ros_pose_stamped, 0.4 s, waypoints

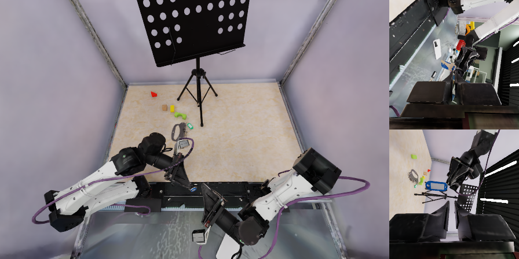R -23 9 268, 62 78 1, -20 15 97, 14. L -5 67 258, -30 -87 -39, -14 -36 92, 2. Camera -111 19 860, 48 3 -87, 0 -100 -4
right_pose: {position: {x: -0.0234, y: 0.0085, z: 0.2679}, orientation: {x: 0.146, y: 0.689, z: 0.637, w: 0.315}}
right_gripper: {position: 0.0138}
left_pose: {position: {x: -0.0050, y: 0.0666, z: 0.2578}, orientation: {x: 0.821, y: -0.143, z: -0.090, w: 0.546}}
left_gripper: {position: 0.0019}

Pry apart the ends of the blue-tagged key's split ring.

right_pose: {position: {x: -0.0214, y: 0.0098, z: 0.2702}, orientation: {x: 0.147, y: 0.688, z: 0.640, w: 0.310}}
right_gripper: {position: 0.0134}
left_pose: {position: {x: -0.0021, y: 0.0621, z: 0.2641}, orientation: {x: 0.704, y: -0.183, z: -0.066, w: 0.682}}
left_gripper: {position: 0.0000}
